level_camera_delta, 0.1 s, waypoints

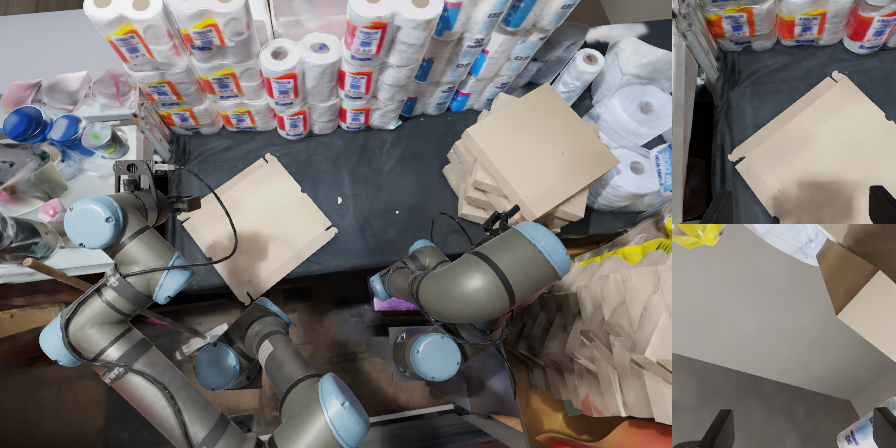R 526 881 293, 73 -29 62, -35 62 70, 88. L -348 793 294, -1 88 47, 100 1 2, 87. Camera 1205, 2 96 29, 100 -3 0

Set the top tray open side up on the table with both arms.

R491538527450503478500
